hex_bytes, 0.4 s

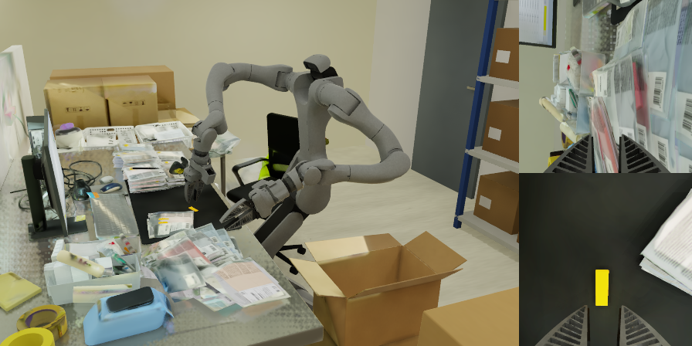R -290 785 1828, -23 94 25, -73 0 -68, 29. L -114 705 1431, -85 44 -31, 39 90 21, 25. Base. Camera 841, 0 34 94, 100 0 0

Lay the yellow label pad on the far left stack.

83980F8847F6809816C1B800800800800800800C97800800800
